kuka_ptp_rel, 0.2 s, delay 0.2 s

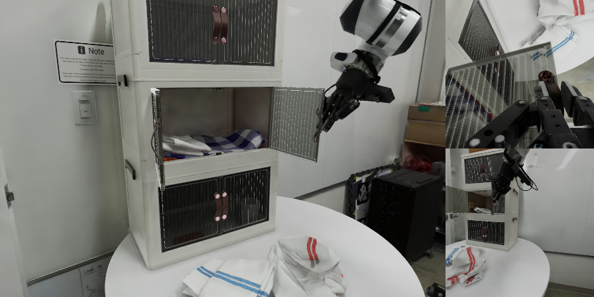R joints -23 5 -8 -116 36 108 -118, 528 -156 410, 20 54 -82, -95 32 -2, 20. Camera 48 490 524, 82 -53 -23, -55 -84 0

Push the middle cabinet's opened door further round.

PTP_REL {A1 0.00, A2 -0.10, A3 0.01, A4 -0.14, A5 0.05, A6 0.07, A7 0.19}
GRIP(0.2)
